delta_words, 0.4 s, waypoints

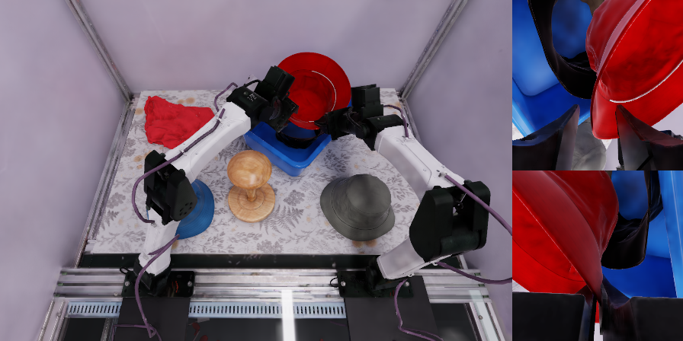R 181 652 554, -25 67 70, 20 74 -64, 1. L 82 628 558, 27 71 65, 61 -65 46, 40. Camera 859, -2 86 51, 100 2 0

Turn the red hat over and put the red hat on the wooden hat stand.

R right 2 up 2 tipaway 0 close 1 L left 34 up 47 near 44 tipaway 0 close 1
